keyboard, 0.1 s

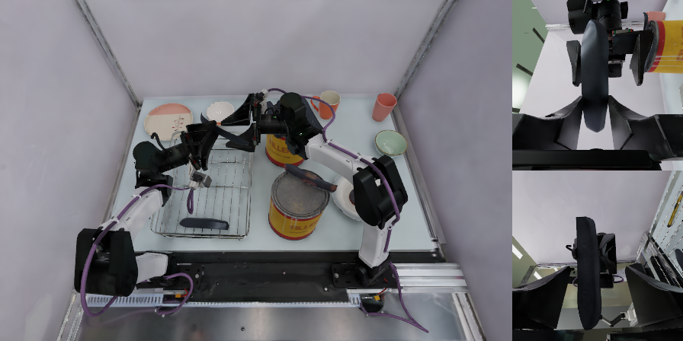R -93 627 504, -100 3 7, 3 100 -5, 87. L -129 614 502, 94 -13 33, 9 99 12, 39. Camera 953, -2 86 52, 100 2 0

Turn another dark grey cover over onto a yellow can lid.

R> a1 f1 s1 L> x14
